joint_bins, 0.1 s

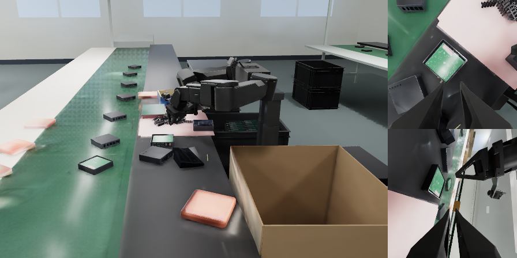R joints -75 30 100 -129 11 7 58, 366 40 125, 72 65 -26, 12 24 96, 11. L joints 99 -52 -104 117 93 12 -58, 413 162 116, 26 -31 -92, -78 -62 -1, 31. Camera 475 1723 650, -10 -93 -34, -99 10 0

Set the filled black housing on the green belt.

128 135 126 126 120 123 120 26 127 127 128 123 125 108 128 81
